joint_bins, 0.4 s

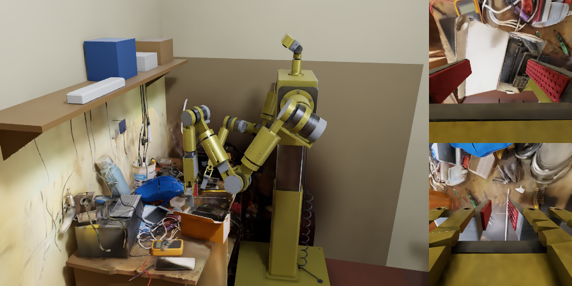R joints -75 107 -158 91 0 -82 -112, 423 65 68, 29 42 -86, 11 -91 -41, 29. L joints -122 -83 108 -115 -25 144 -32, 402 441 185, -4 2 -100, 0 -100 -2, 83. Camera 126 1768 928, 13 -93 -34, -99 -14 0

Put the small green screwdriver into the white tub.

97 135 125 115 84 172 54 87 128 128 128 128 128 128 128 255
